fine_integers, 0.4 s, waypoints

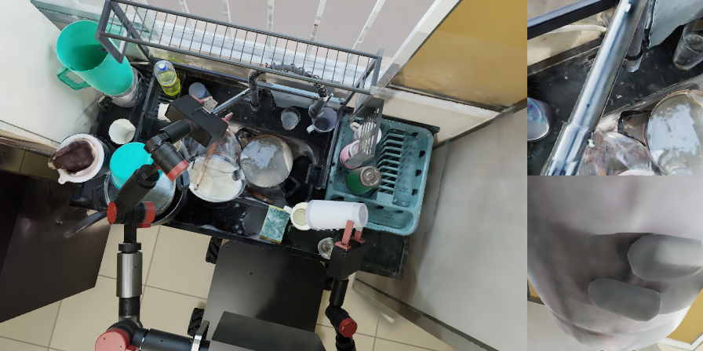R 424 -174 266, 95 3 32, -28 56 78, 69. L 653 288 330, 59 -27 -76, -42 -91 0, 70. Camera 365 88 1422, 12 3 -99, 22 -97 0
42399,-17361,26608,5826,11569,8575,6925,65291,28792,32986,27488,-6104,10095,7000

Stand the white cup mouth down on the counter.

37132,-34090,26651,6432,11066,1055,2887,65432,28898,32563,27532,-6221,10001,7000
